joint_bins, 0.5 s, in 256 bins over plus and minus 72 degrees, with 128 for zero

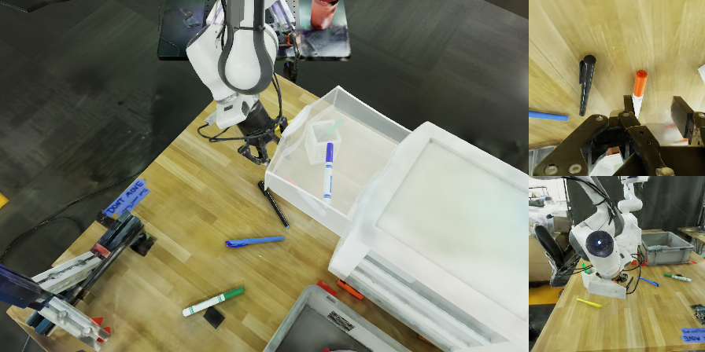R joints 6 30 -5 -126 100 149 -131, 581 74 66, 40 49 -78, -65 74 14, 36. Camera 1053 33 906, -46 1 -89, 0 100 1

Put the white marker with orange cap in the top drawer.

128 128 128 128 128 128 128 108
